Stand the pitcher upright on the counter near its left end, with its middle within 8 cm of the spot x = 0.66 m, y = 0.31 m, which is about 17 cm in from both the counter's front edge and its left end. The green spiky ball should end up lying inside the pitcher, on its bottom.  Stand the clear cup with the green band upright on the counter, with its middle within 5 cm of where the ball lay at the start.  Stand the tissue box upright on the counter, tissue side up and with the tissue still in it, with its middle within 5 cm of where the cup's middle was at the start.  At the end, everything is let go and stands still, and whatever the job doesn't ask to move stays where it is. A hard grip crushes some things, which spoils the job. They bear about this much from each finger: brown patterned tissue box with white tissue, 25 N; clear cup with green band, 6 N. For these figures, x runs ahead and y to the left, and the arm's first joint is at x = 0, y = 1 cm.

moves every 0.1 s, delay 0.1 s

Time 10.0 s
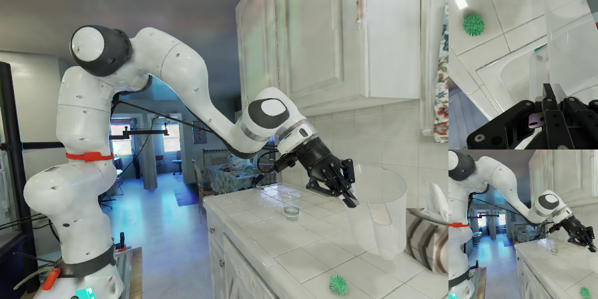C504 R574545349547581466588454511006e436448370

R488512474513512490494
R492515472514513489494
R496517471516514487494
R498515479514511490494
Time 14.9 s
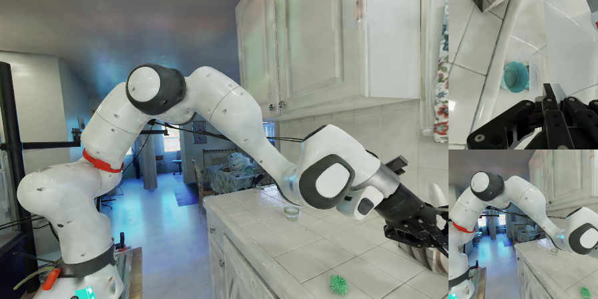C504 R612565336566572480550438440006e468475365

R518501532
R520501537
R519502541
R517503543
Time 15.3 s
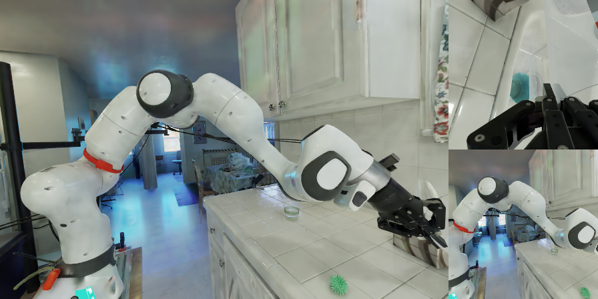C504 R616565346566573480550438439006e470477370

R520503533499494501494
R524503522499486501494
R527502510499479500494
R530502501499476500494
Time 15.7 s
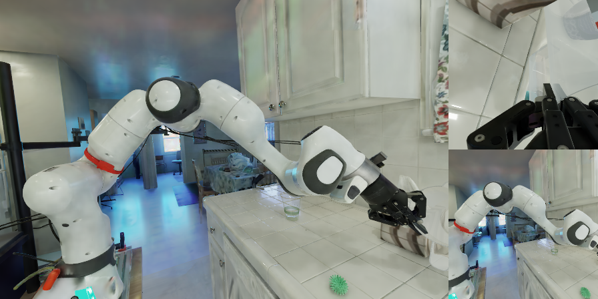C504 R621565358567573488557439445006e472480370

R531501499499474500494
R531502504499473500494
R531503512499471500494
R531505518500471500494
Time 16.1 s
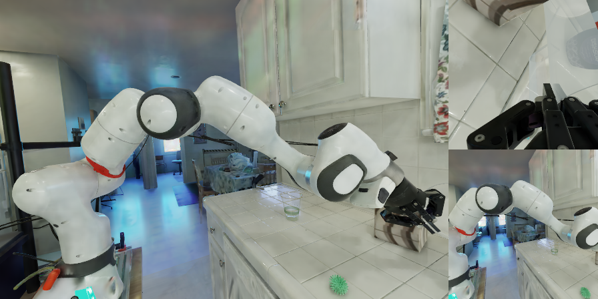C504 R628564357568573504569438462006e474487356

R528506522500470500494
R526507524501470499494
R514508521501473499494
R503508518502476499494
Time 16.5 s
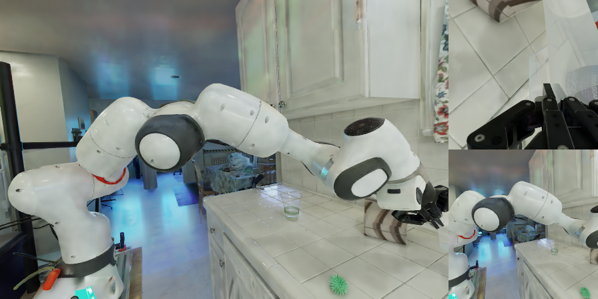C504 R633563361564573522577438483006e476495347

R485509515502484500494
R470507514501490500494
R458506518501497501494
R448506523500502502494
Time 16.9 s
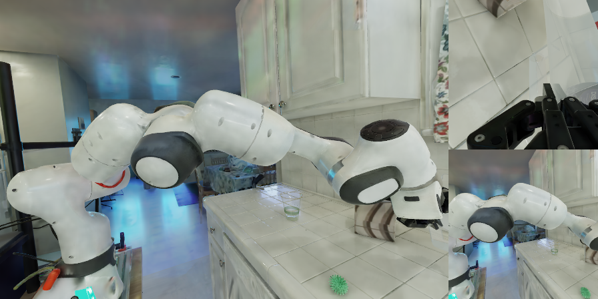C504 R631564361564571530576436489006e475496342

R443505525499505503494
R441505524499508504494
R442506518498510505494
R445507512498511505494
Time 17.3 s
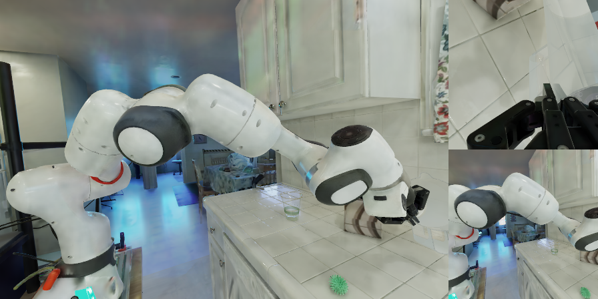C504 R621564368566570527574435484006e470486342

R448506509498512505494
R450505509498512504494
R460503507498509504494
R463502507498509503494
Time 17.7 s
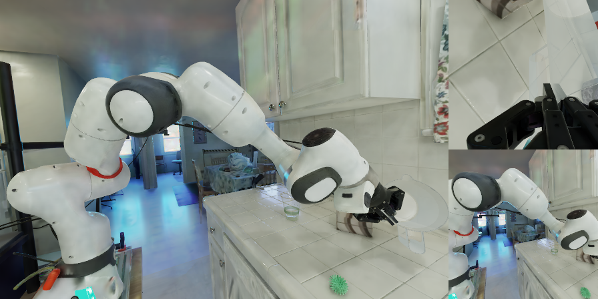C504 R611565371568571521574437477006e466477347

R466502505498508503494
R468502505498508502494
R473502504499506502494
R475501504499506502494
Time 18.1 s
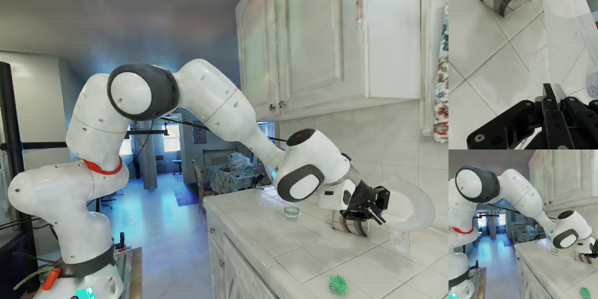C504 R606565372568571516572437472006e464471353

R477501503499505502494
R478501503499506502494
R478501504499505502494
R478501504499505502494
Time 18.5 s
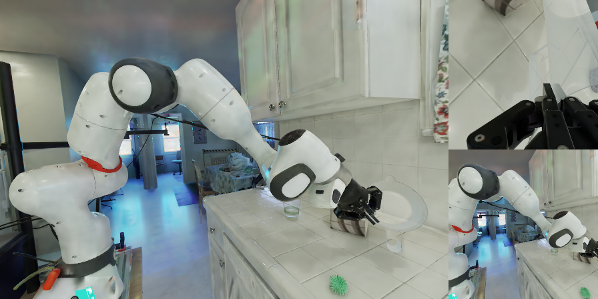C504 R603565373569572513571437469006e462469357

R478500504499505502494
R481500502499504502494
R484500502499503501494
R487500501
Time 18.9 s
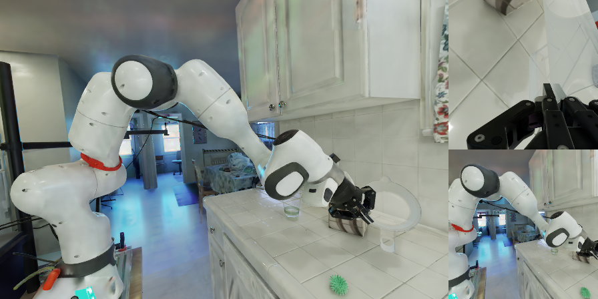C504 R600565374568572511571437468006e461467360

R488500500
R489501500
R489500500
R491500501
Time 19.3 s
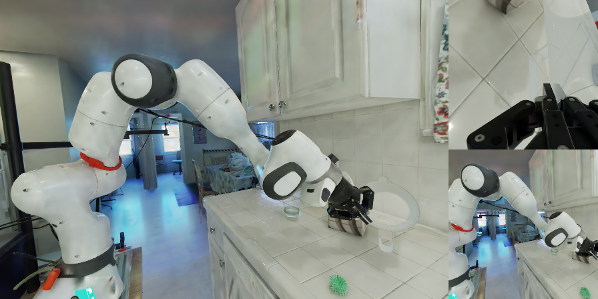C504 R599565374569572510571437467006e460466361

R493499501
R496499501
hold
hold
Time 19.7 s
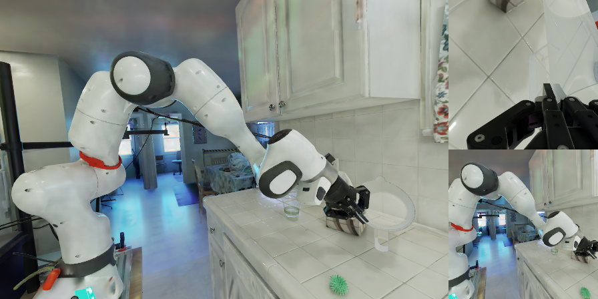C504 R597565374568573509571438467006e459465362

hold
R502502500
R502501500
R502501500
R502501500
R502501500
R502501500
R502501500
R501500490
R501498480
R495494468503500503494
R488491460505500506494
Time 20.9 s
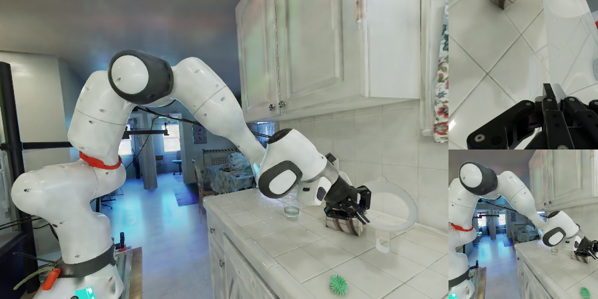C504 R597564370568573509570438465006e458464359

R486492464505499507494
R477488467507500509494
R469486473509500512494
R466485480510499512494
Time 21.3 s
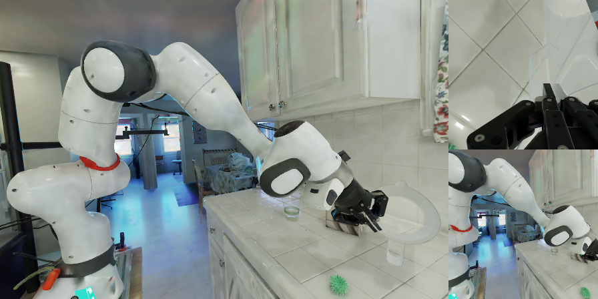C504 R593563358563577514574447458006e453462349

R457484487512498514494
R450485493514498515494
R456489498511498512494
R454491506512496512494
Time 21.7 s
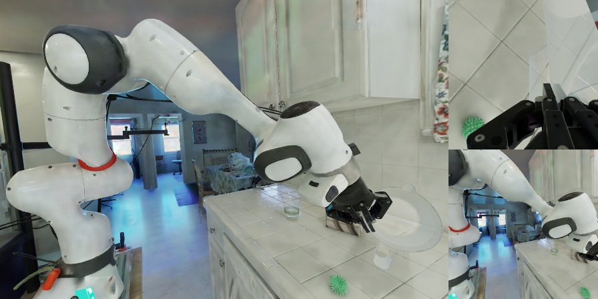C504 R582559354552582525579464451006e445458343

R452494513513495513494
R457496515512495511494
R457497518512494511494
R456498522513492512494
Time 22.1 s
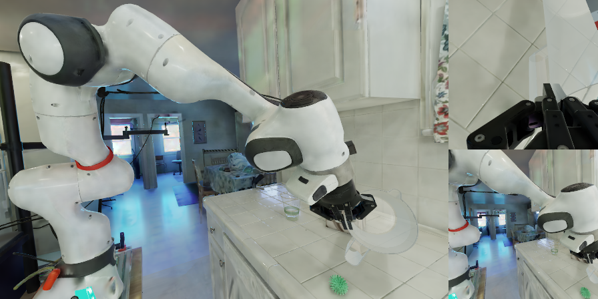C504 R571559358541583538584481449006e439455342

R463499520511492510494
R464500523513490511494
R465503527514488511494
R467506531517485513494
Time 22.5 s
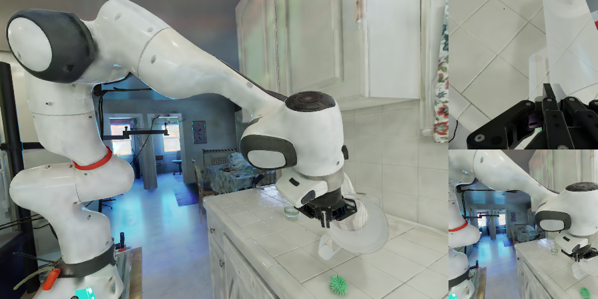C504 R560561365527582551589499454006e437455341

R474508532518484513494
R485510529519483512494
R495512524518482512494
R504515518516483511494
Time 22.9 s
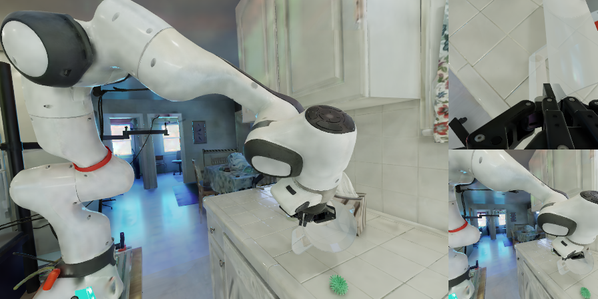C504 R551564374508575566593518469006e441459336

R511516513515484510494
R515515509513486509494
R516514505511488509494
R515515501508491507494
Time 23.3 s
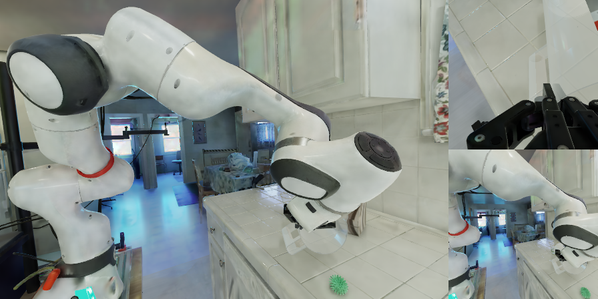C504 R552569379493567574594528483006e449469330

R512514498505494505494
R509513496503496503494
R506510495502497503494
R504507495501497502494
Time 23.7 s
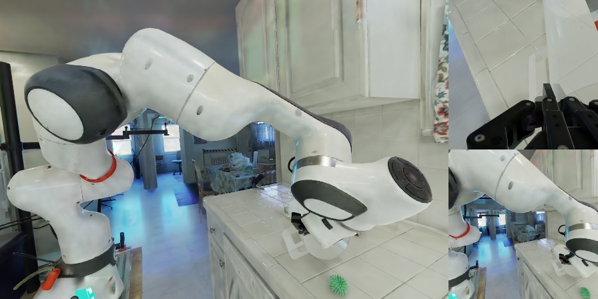C504 R555575380487562577594533489006e456478327

R502506495500497501494
R502506495500497501494
R501505495
R501504495
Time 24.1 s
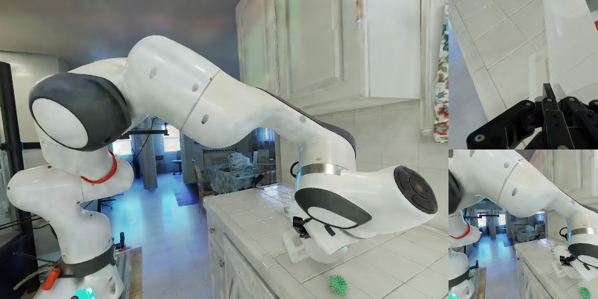C504 R555577380486562577594534490006e457480326

R501504495
R501502495500497500538
R501501495500497500538
R501501495500497500538
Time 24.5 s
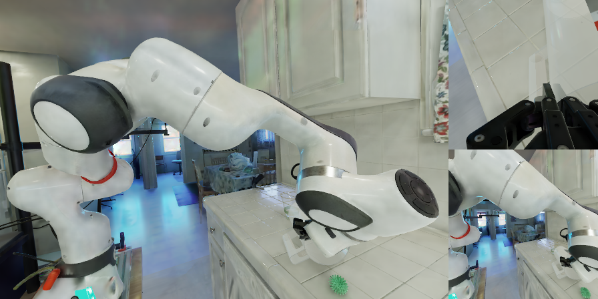C504 R555578380486562577593534490015e458481326

R501501495500497500529
R500502495500497500520
R500502496500498500512
R500502497
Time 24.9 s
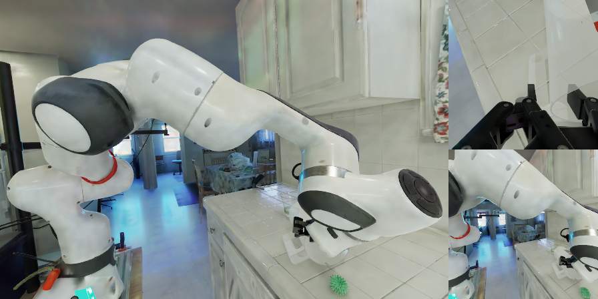C504 R556578379485562577594534491043e458481326

R500501498
hold
hold
hold
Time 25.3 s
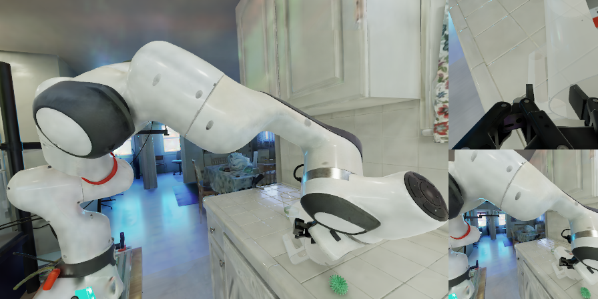C504 R556578379484562577594534492044e458482326

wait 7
R502488485
R505476470
R508479457499500496500
R510486449498500492500
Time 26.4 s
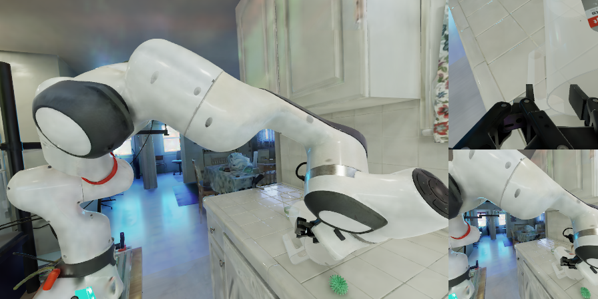C504 R557575374485562577594533492044e458482325

R508496452497499491500
R507506455497498489523
R507512458497498487523
R508515460498498486521
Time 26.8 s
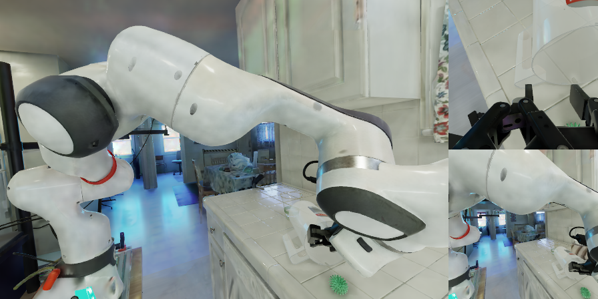C504 R560574359490566575597523493055e456482323

R508514468498499488512
R509514472499500490500
R510513476499500491500
R510513479499500491500
